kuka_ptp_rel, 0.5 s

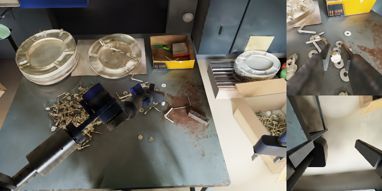R joints 119 -70 -68 -105 12 139 -4, 420 -464 117, 1 1 -100, 1 -100 -1, 90. L joints -9 111 116 -51 8 -3 131, 807 84 57, 78 -6 -62, -8 -100 0, 22. Camera -71 23 1086, 63 9 -77, 13 -99 0

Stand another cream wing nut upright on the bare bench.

L: PTP_REL {A1 -3.36, A2 3.97, A3 -1.45, A4 -4.67, A5 13.94, A6 -2.78, A7 -16.80}
L: GRIP(18.6)
